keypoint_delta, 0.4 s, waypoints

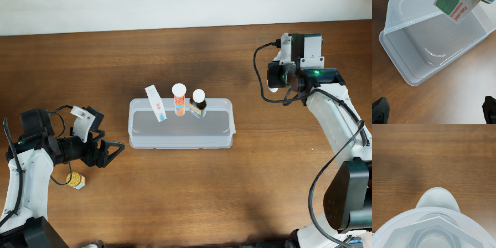R 255 750 450, -4 80 59, 100 -1 8, 35. L -199 769 254, 66 64 40, 73 -40 -55, 79. Camera 909, 0 93 36, 100 0 0

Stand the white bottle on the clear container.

R454461438458494478440495511 L463476491445572501419550436
